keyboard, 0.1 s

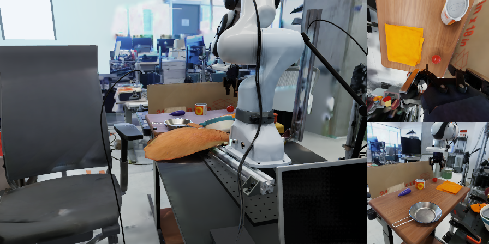R 275 310 1608, 0 100 0, -48 0 88, 66. Camera 414, 0 28 96, 100 0 0

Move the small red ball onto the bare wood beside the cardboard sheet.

-
